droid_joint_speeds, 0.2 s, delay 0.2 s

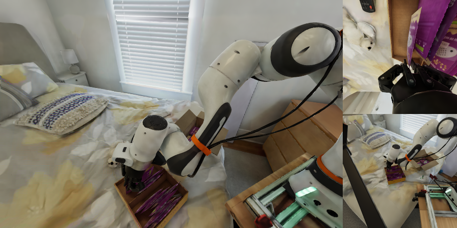R joints 33 55 29 -98 -51 164 -19, 330 653 82, 9 36 -93, -92 -33 -21, 20. Camera 26 615 624, 74 -36 -56, -42 -91 4

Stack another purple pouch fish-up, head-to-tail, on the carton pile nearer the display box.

[0.00, 0.01, 0.01, 0.01, 0.00, 0.01, 0.00, 0.99]
